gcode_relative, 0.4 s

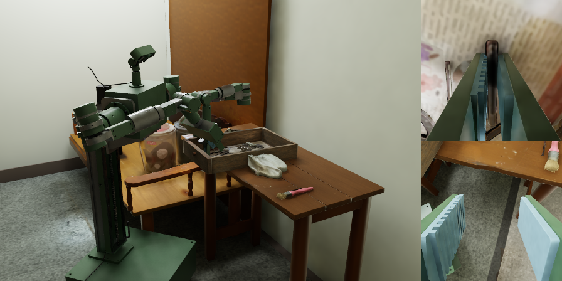R 454 -200 236, 29 57 -77, 89 -45 0, 39. L 257 215 21, 0 0 -100, -93 36 0, 7. Camera 944 -1614 804, -32 88 -34, 94 34 0

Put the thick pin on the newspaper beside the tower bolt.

T1 G91 G1 X0.0 Y0.0 Z0.0 A0.0 B0.0 C0.0 S37.9
T2 G91 G1 X-1.1 Y0.1 Z46.3 A0.0 B0.0 C0.0 S0.0
